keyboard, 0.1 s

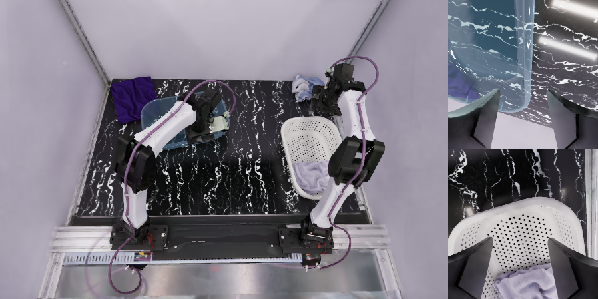R 419 790 604, 9 87 48, 98 -1 -17, 69. L -102 817 499, -4 97 22, 24 22 -95, 60. Camera 958, 3 88 47, 100 -4 0

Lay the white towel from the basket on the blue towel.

R> f1 s9 k1 L> r1 w1
